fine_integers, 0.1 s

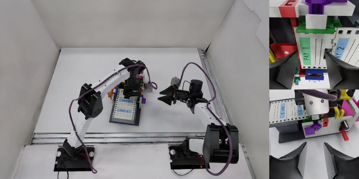R 275 -164 161, 31 93 -18, 95 -32 -1, 32. L 332 14 106, -1 -12 -99, -99 14 0, 58. Camera -170 -14 946, 53 -1 -85, -1 -100 0
27516,-16429,16114,-15949,-11385,-13271,3231,33174,1362,10650,20014,-22989,1251,5780

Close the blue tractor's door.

27520,-16428,16110,-15952,-11381,-13244,3278,33201,1385,12595,19989,-22992,1192,5716
